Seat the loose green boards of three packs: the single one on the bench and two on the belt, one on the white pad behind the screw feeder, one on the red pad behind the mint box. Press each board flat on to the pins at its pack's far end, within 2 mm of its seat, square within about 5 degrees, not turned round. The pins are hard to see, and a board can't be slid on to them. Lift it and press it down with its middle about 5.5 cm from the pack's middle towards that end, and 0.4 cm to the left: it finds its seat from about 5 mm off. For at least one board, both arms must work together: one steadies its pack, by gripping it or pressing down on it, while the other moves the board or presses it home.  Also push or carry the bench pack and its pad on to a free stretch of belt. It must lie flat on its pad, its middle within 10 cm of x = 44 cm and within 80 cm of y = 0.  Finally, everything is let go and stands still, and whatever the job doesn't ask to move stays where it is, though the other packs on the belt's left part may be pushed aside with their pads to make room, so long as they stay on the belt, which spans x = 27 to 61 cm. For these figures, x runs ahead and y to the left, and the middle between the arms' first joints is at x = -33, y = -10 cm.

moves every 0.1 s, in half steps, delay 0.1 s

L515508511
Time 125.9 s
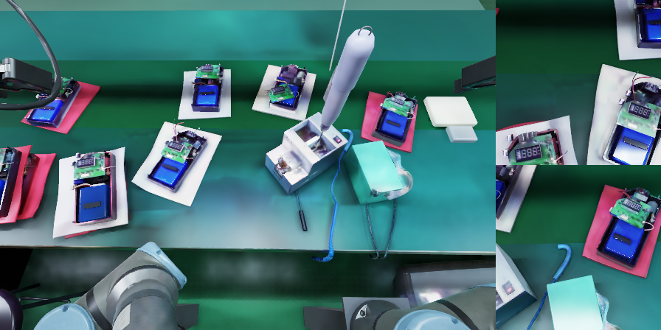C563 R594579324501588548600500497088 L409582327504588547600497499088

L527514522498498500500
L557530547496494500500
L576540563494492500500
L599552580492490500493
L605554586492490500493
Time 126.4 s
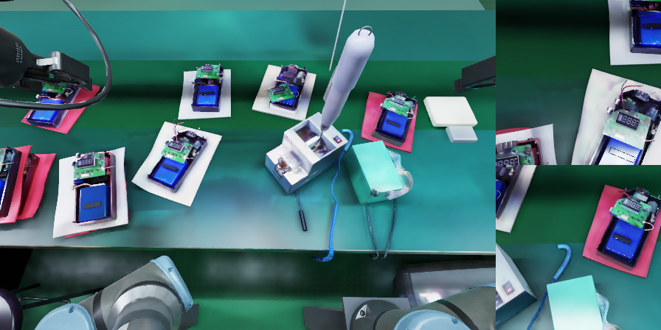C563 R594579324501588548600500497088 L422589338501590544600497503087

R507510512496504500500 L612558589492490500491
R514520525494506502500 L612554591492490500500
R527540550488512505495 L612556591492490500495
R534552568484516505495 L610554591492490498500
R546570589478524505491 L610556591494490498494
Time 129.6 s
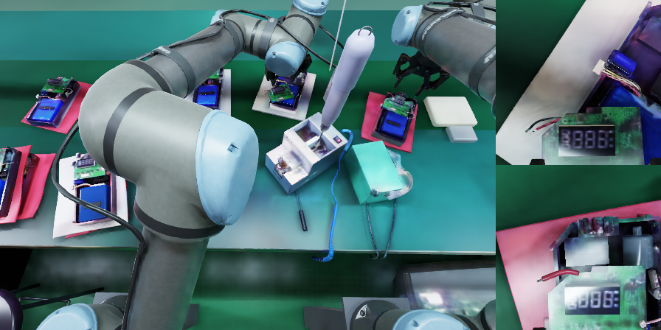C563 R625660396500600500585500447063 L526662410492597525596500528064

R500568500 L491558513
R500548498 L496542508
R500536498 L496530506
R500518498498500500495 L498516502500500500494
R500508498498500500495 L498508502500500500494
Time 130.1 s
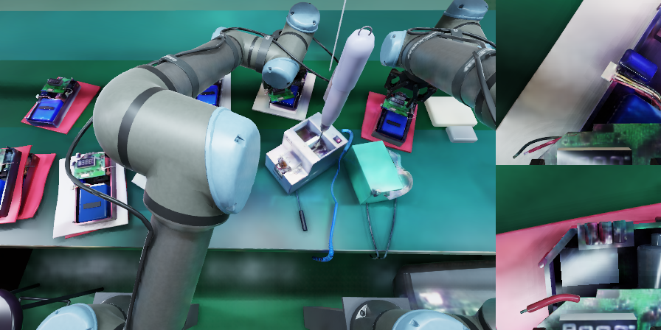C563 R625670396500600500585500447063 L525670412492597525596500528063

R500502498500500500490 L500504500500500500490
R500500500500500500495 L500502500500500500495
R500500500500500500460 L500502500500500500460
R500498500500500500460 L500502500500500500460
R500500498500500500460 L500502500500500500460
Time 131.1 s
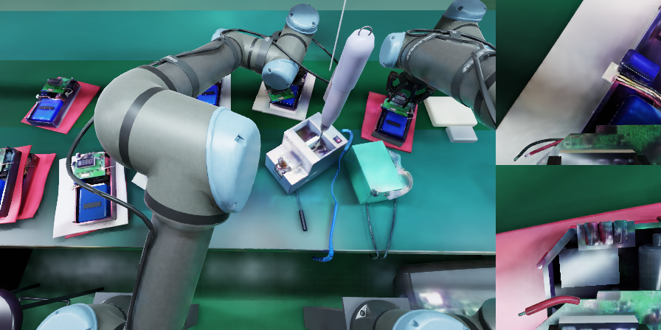C563 R625671396500600500585500447045 L525671412492597525596500528045

R517468519504494498490 L514468525500520500490
R530476532508492496490 L525472547502534498490
R532496534508492496490 L539488576502552500490
R524510527506496498490 L545496585500564500490
R513512513 L550500593500568500490
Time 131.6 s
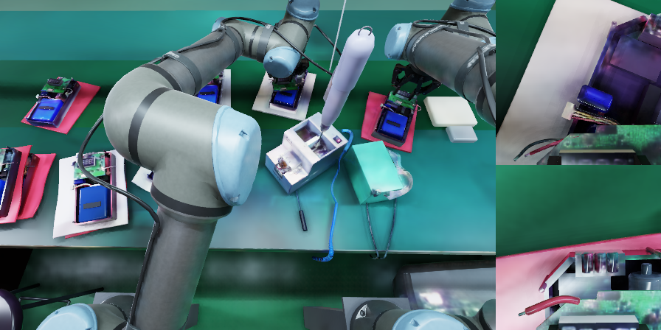C563 R629667400502600503587500451045 L530667422499597526600500504045

R506504506 L548500589500564500490
L534508568500540500490
L525512547500522500490
L509510519
L505502510
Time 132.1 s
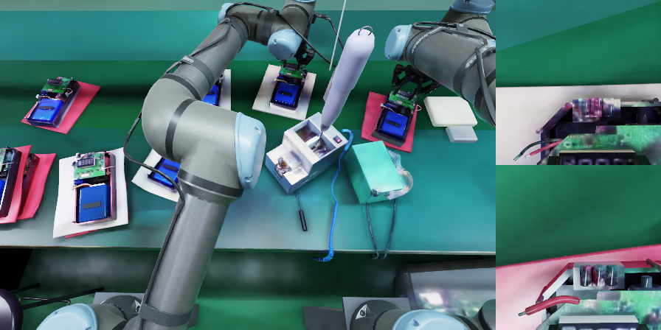C563 R630668401502600504587501451045 L539668438508596525595500469045

hold
hold
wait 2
L502496506
L503494510
L503498514
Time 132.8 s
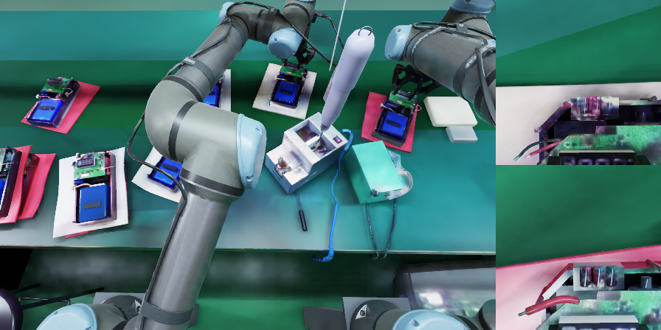C563 R630668401502600505587500451045 L539668439508596525595500469045

L503500512
L502502508
hold
hold
hold
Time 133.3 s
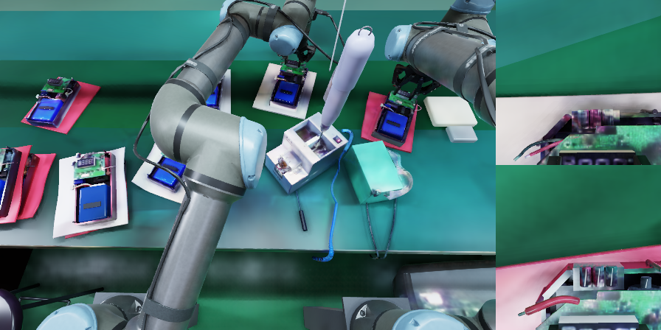C563 R630668401502600505587500451045 L539668441508596525595500469045

hold
R502508502 L500508500502502500490
R502514502500500498490 L500516500
R502518500 L500516500
R500516498 L500504502
R498512498 L500504500
R498508500 L500504500
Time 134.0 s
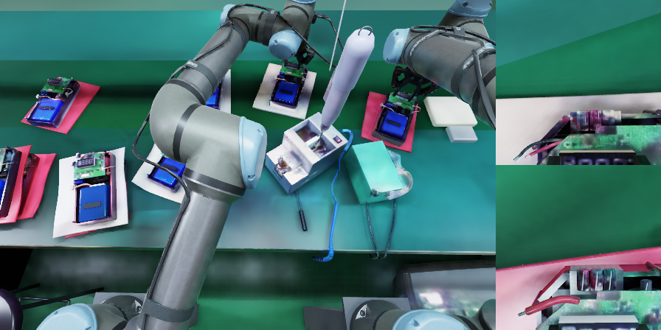C563 R630670402503600505587500451045 L539670441509596526595500468045

R498508500498500500514 L500510500500500500514
R498510500498500500509 L500512500500500500508
R498508500500500500509 L500512500500500500508
R498506500500500500507 L500510498
R498506498 L500506500
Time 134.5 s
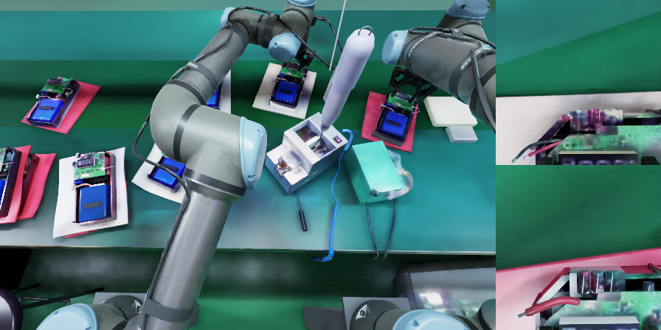C563 R630671402503600504587500451054 L539672441509596526595500468053

L500506500
R498504500 L500506500
R498504500 L500504500
R498504500 L500504498
L500504498
L500504498
L498504498
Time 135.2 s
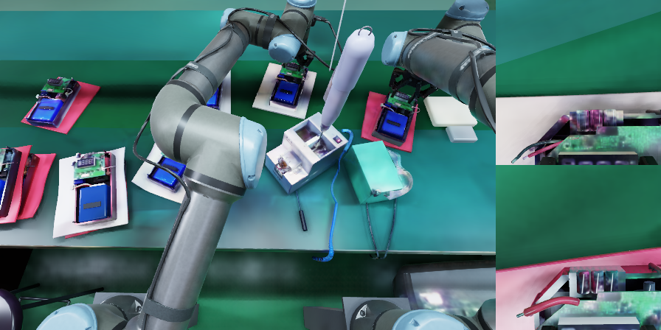C563 R630672402503600504587500451053 L539672441509596526595500468052

L498504498
L500504498
L500504498
L498504498
R498484500500500500508 L498486494500500502508
R498466500500500500508 L495470488500500502508
R496424494502496500508 L487434479500496500507
R493394488506494500500 L482404473500490498500
R480374463518480499500 L464410472496474496500
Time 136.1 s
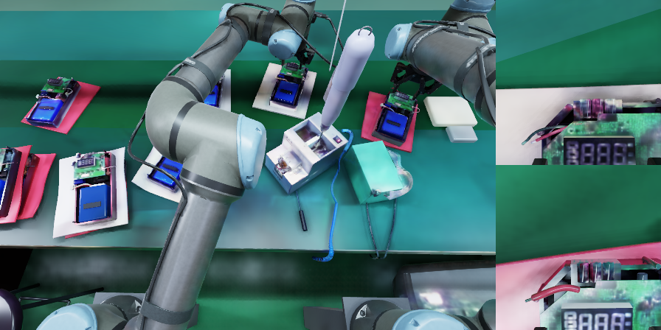C563 R630661400503600505588500453062 L538663438508596526595500470060

R468376442528468498500 L448432475494460496500
R457382418538452498500 L428462476492440495500
R453388413542448497500 L420474477492428493500
R448392407544444497500 L413486479490418493494
R448392407544446497500 L413486479489416491494
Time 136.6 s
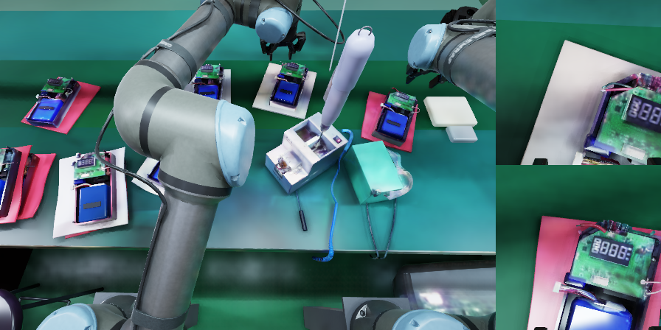C563 R622637385499595530598507482062 L524655433502598522599496510060

R450392405544446497500 L413486479490414493492
R450392403546446499500 L415486479489414491500
R455402413540450498500 L417486479487414491500
R459414422536456498500 L415486479487414491500
R473438446524470499500 L414486477487414491495
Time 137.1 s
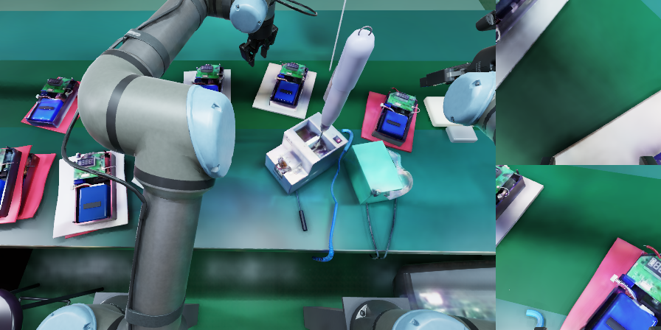C563 R610614364482580557596503526062 L504653428497599512570494571052

R482456461518480499500 L412486477490414493495
R491480483508492500500 L419486479490422493494
R495492490 L425486481492432493500
L445490485494452494500
L459492488496466496500
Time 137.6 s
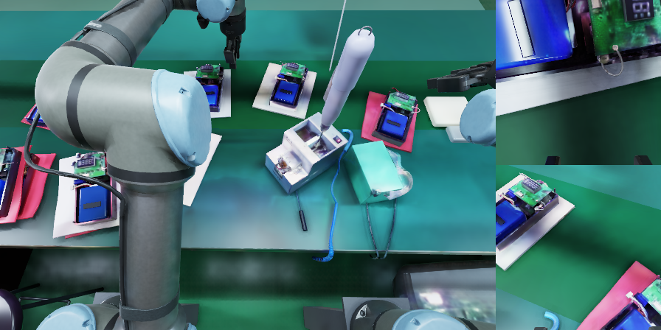C563 R607607358475575562593500537062 L486651423499600501515499599046

L482494495498484498500
L492494496500494500500
L500494500
L500494500
L502494500
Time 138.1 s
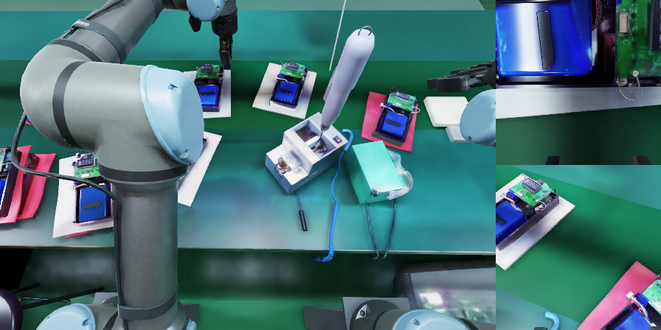C563 R607607358475574562593500537062 L482651423500600500504500600046

L502494500
hold
hold
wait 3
R497502484496500498494 L498518500
R494504466492502498494 L498538502
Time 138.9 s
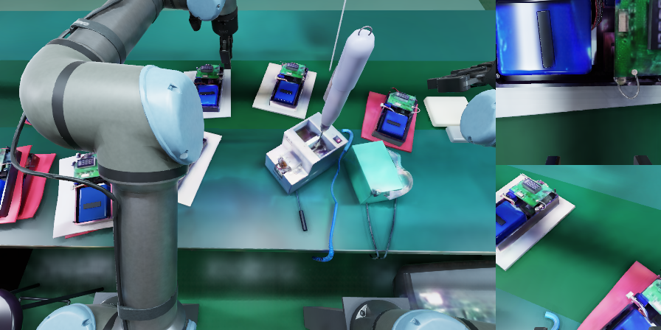C563 R607607358475575562593500537062 L482650423499600500505500600046

R490508429484506495482 L496578502
R484512405480508493487 L494606502
R478514377473510492471 L492618500
R476516365471510490481 L492610500
R463518360469508492469 L490588501
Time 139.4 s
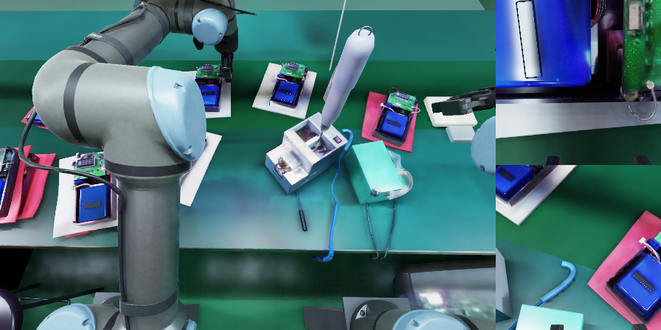C563 R604609338482584551595501532037 L482668423500600501505499600046

R454522365469506492483 L488572501
R432528376472502498478 L476544501
R419530385476498497490 L468528500
R400534402478490503488 L456514501
R391536415480486505495 L452508501
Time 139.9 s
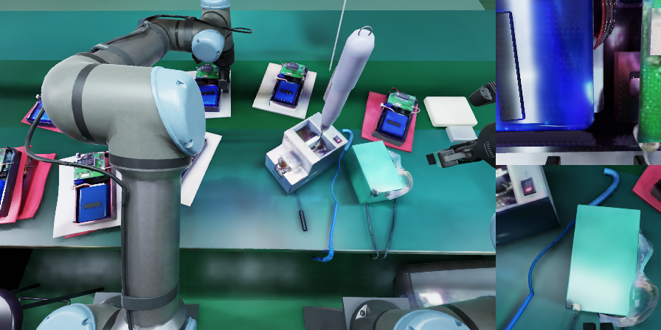C563 R587616306486594530595505530004 L477680424500600500505500600046

R394534436484486507500 L440502502
R401530450488488507500 L430502502
R428522468492490506500 L424502503
R450516477494492504500 L424502503
R479506489 L426500503
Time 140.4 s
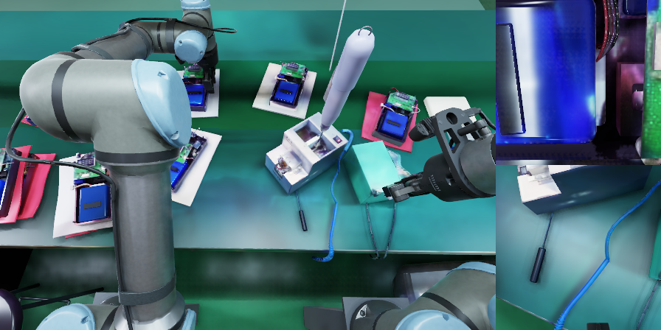C563 R568622296479596520592513538000 L463680424500600500505500600046

R490502495 L426500503
L426502503
L424502501
L424502501
L424502503
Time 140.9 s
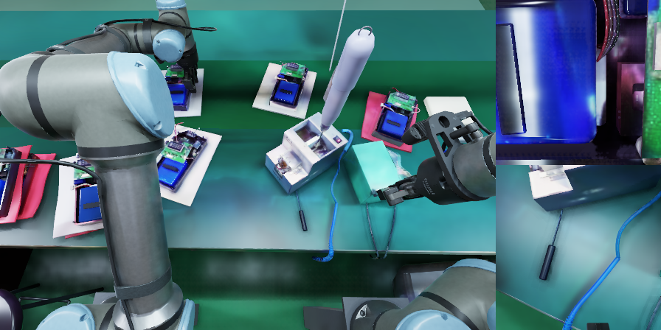C563 R566622295478596519591513539000 L447680425500600500505500600046

L426502503
L426502503
L426502501
L424502503
L424502503
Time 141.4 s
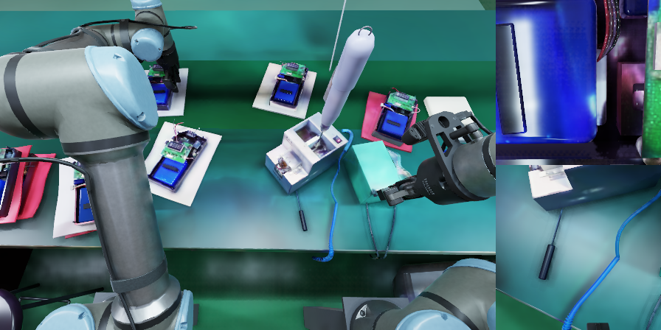C563 R566622295478596519591513539000 L428680426500600500505500600046

L426502503
L428502502
L428504500
L442506502
L458508499
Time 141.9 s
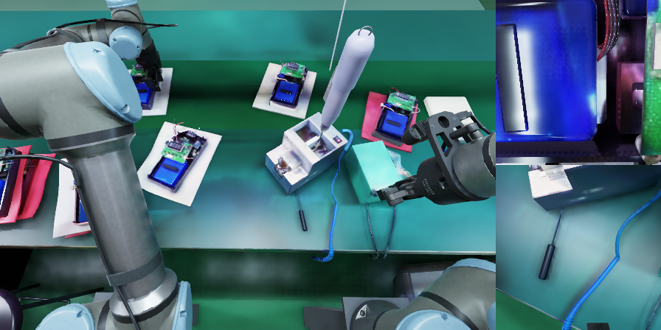C563 R566622295478596519591513539000 L414679427499600501505499600046

L480506499
L490506499
L498506498
L498506498
L498506498
L498506498
L500506498
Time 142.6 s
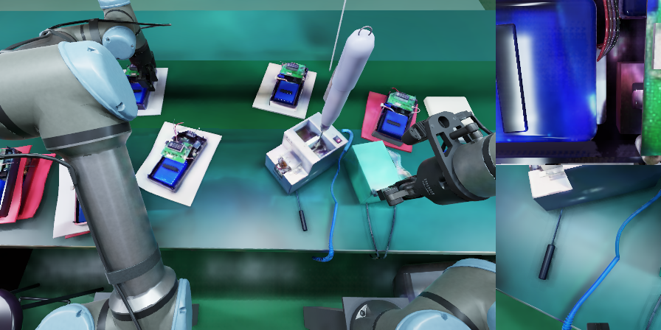C563 R566622295478596519591513539000 L410680427500600500505500600046

L500504498
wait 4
R482506501502498502500 L504482500
R464512502504498502500 L508462500
R424524503510494505500 L520416499
R398532504514492507500 L528384500500502500500
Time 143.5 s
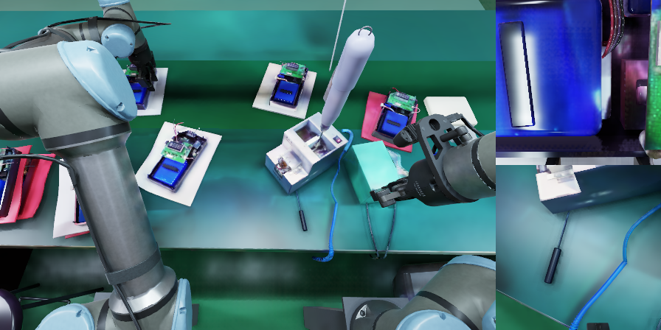C563 R562624295477595520591513540000 L411677426500600499505501600046

R368540506519490509500 L537374478500518500500
R358544511519492509500 L541384455502532500500
R353546515519492511500 L545420421502556500500
R355546521517492513500 L546450403500570500500
R355546527513492513500 L545478389500584500505
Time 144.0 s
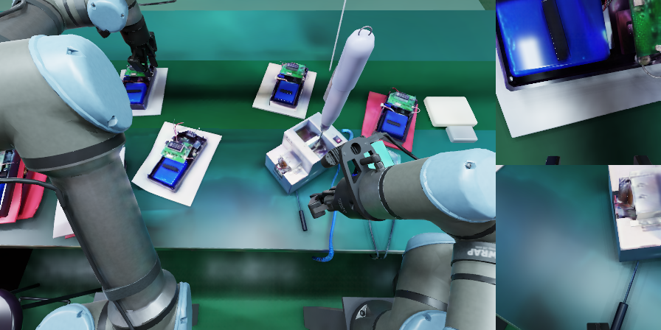C563 R531633297469590531587513548000 L419654416500600500528500596046

R356546531513494513500 L545484387502588500505
R358546537511496513500 L543490385502592500507
R358546541511496515500 L541490387500592500500
R358546545509496515500 L541490387500592500500
R356542545509496517500 L541490387500592500500
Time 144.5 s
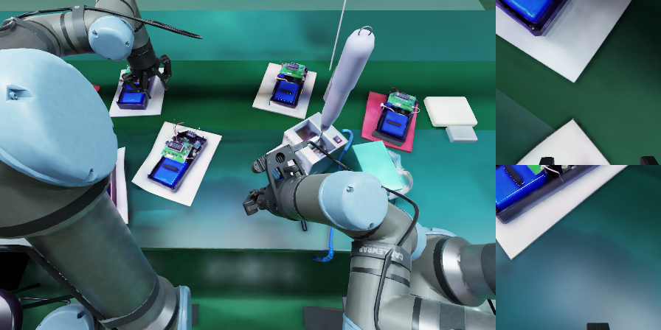C563 R495645306456581538582519554000 L429652387500600499588500547053

R356542545509496517500 L543490385502592500500
R358542545509496517500 L543492385502592500500
R358544545509496515500 L541492389502584500507
R358542545509496515500 L538492395500576500507
R368540542509496515500 L529492422500554500507
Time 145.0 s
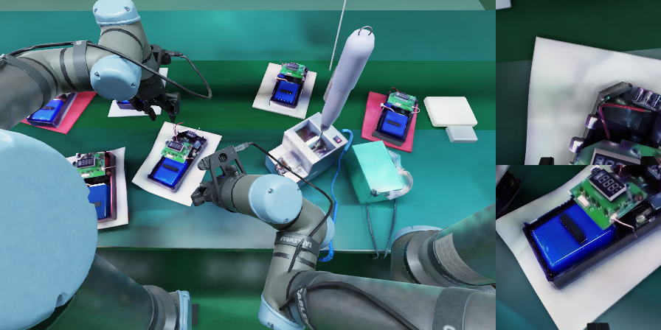C563 R462656317445572542577525558000 L439651361500600499598500480060

R382534537509498513500 L521494445500538500500
R416524527507498510500 L511496477502516500500
R439516518504498508500 L505496490502508500500
R473506510
R488502505
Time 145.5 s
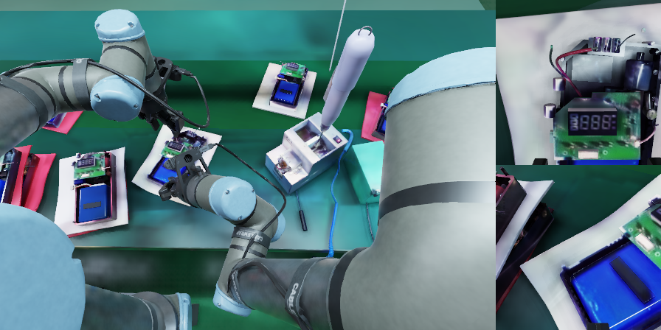C563 R444661322439566544574528561000 L441651354500600500593500464061

hold
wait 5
R491504509 L500520502
R479512517 L502540502
R466522528 L502570502
R460528533 L502586502
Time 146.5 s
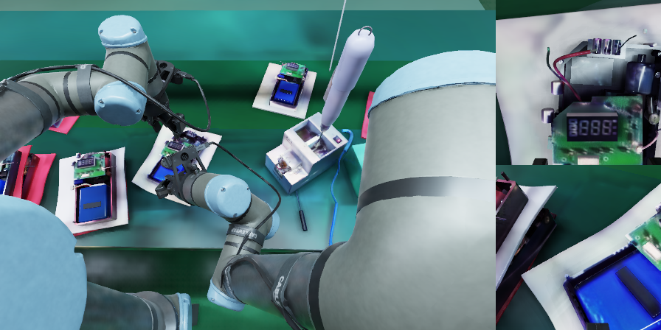C563 R441662325439565544574529561000 L441655355500600500593500463061

R464534528 L502584502
R471536524 L502572502
R483536515 L500550500
R489532511 L500538500
R494524504 L500518500
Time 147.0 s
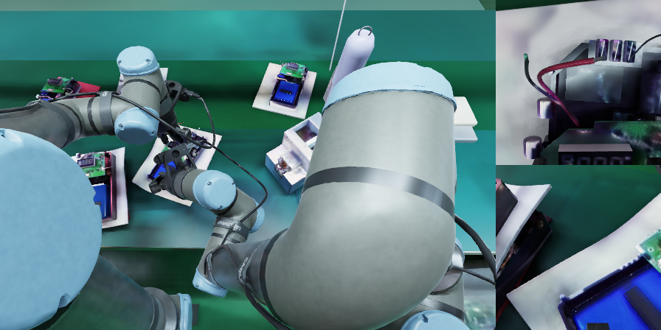C563 R434671330439565544574528561000 L442671355500600500593500463061

R494518502 L500510500
R498508502 L500504498498500500492
R498504500 L500504498498500500492
R502504500 L500502500498500500460
R502504500 L498500502500500500460
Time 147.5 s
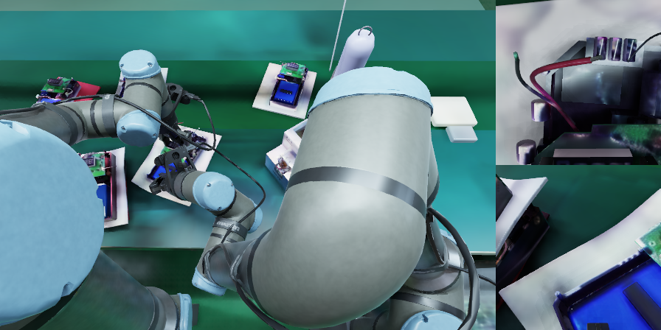C563 R434672331438565544574529561000 L442672355500600500593500463052

R502504500 L500500500500500500460
R502504500 L500496498500500500460
R502504500 L500498500500500500460
R502504500 L500498498500500500460
R502504500
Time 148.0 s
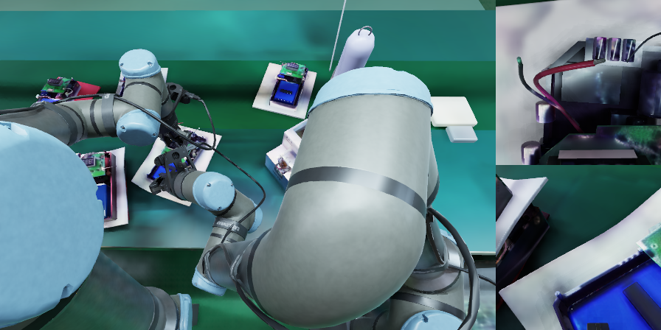C563 R434672331438565544574529561000 L442672354500600499593500463045

R502504500
R502504500
R502504500
R502504500
R502504500
R502504500
R502504500
R502504500
R502504500
R502504500
R502504500
R502504500 L500488502
R502506500 L502476502
R502506500 L509472515498504500490
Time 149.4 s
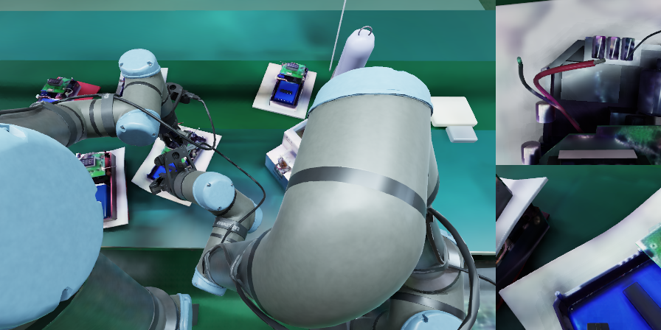C563 R434672331438565544574529561000 L442670354500600500593500463045

R502506500 L516478525498508500490
R502506500 L524488539496514502490
R502506500 L529496542496514502490
R502506500 L524508537496510502490
R502506498 L518514525
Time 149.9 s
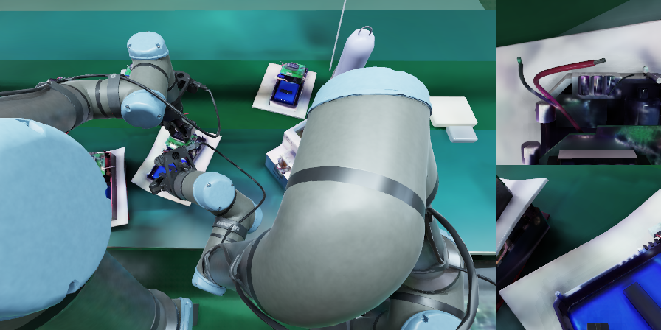C563 R433672331438565544574529561000 L446667361499600497590500456045

R502506498 L509512509
R502506498 L504504508
R502506500
R502506500
R502506500
R502506498
R502506498
R504506498
R504506498
R504506498
R502506498 L498508500500504500490
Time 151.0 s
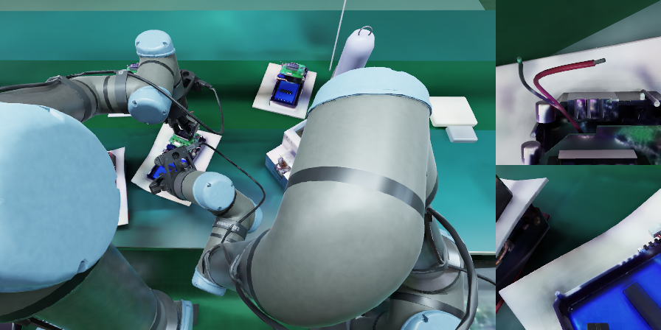C563 R433672331438565544574529561000 L448668363499600497590500456045

R502506498 L496516500
R502506498 L496516500
R502506498 L498512498
R502506498 L500510498
R502506498 L500508498
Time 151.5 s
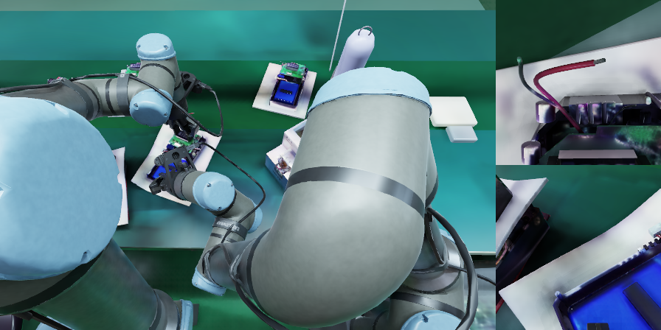C563 R433672331438565544574529561000 L448671364499600497589500454045

R502506498 L500508498
R502506498 L500508498500500502514
R502506498 L500512498500500502508
R502506498 L500512498500502500508
R502506498 L500510498
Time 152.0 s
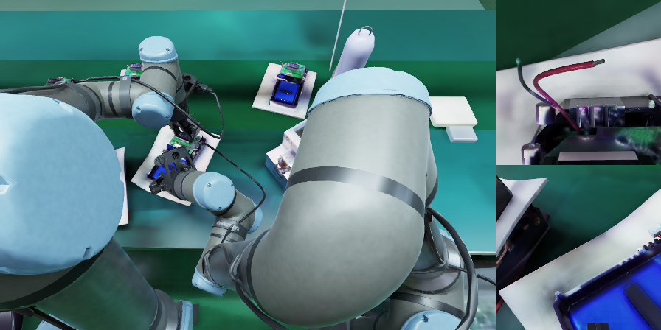C563 R433672331438565544574529561000 L448672364498600497589501454052

R502506498 L500506498
R502506498 L498504498
R502506498 L498504496
R502506498 L500504496
R502506498
R502506498
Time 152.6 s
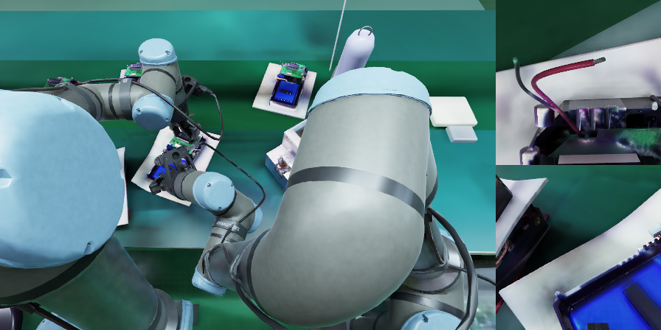C563 R433672331438565544574529561000 L448673364498600497588500453052

R502506498
R502506498
R502506498
R502506498
R502506498
R502506498
R502506498
R502506498 L500502498
R502506498 L500504498
R502506498 L500506498
R502506498 L500506498
R502506498 L500500500
R502506498
R502506498 L500498500
R502506498
R502506498
R502506498
R502506498
R508490496
R513474491
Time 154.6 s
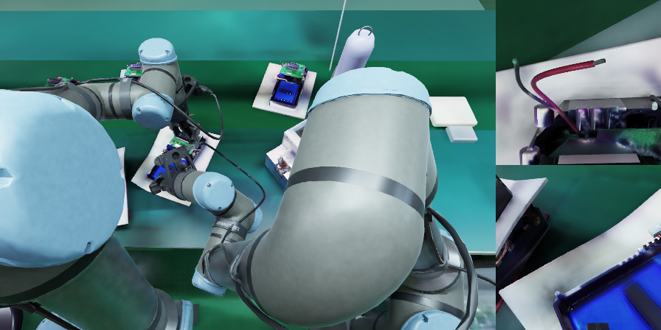C563 R434672331438565544574529561000 L448673364498600497588500453053

R530444474500502498514
R544426461500502500506
R566422438500500500526 L500480500500500500508
R579428423500500500515 L500460498500500500508
R589434410500500500539 L495422484502500500506
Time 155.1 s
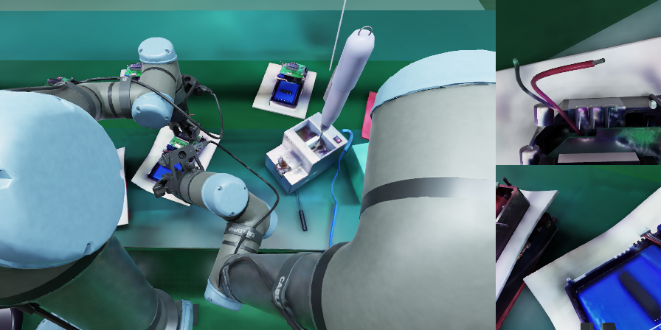C563 R443659323439565545574528560013 L448672364499600497588500453057

R591434408500500500529 L490402469504498500500
R591438408500500500540 L480400441504496498500
R591436408500500500533 L475418419504496498500
R581444421500500500536 L477444427
R572450429500500500524 L485460449504498500500
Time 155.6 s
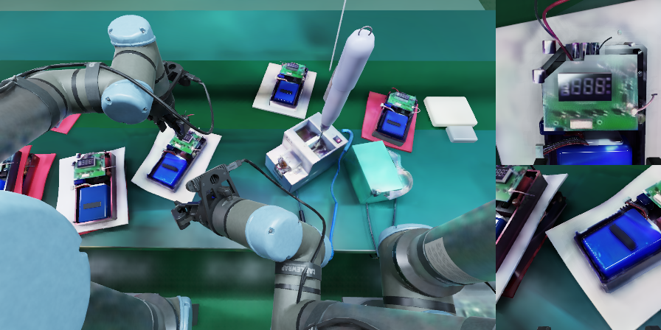C563 R464645302439566545575528560063 L444653353500600499589500455059

R549466451500500500520 L495482476
R536474464500500500510 L497492488
R517490485500500500506
R508496494
hold
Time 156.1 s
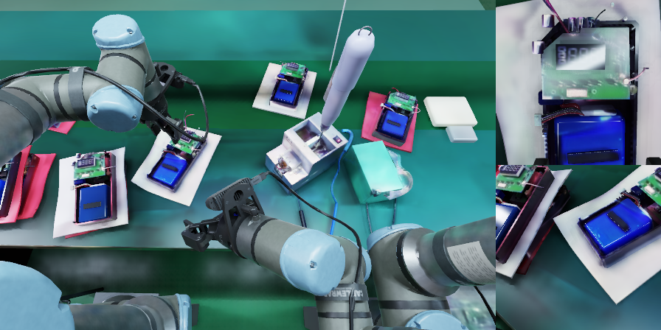C563 R473638292439565544574528561088 L443649348500600500590500456059

hold
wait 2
L491506485
L484512467
L466522432
L454530409
